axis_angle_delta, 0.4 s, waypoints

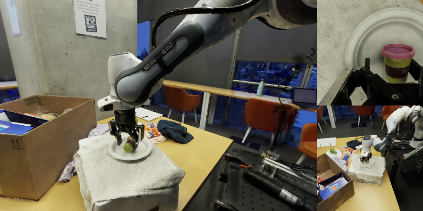R 704 110 174, 2 -9 -100, -98 -20 0, 68. Camera 328 518 516, 49 -82 -30, -85 -52 4

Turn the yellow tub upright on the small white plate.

position: -1.2 0.7 0.4; rotation: 0.97 0.22 0.09 23.9; gripper: 6.8
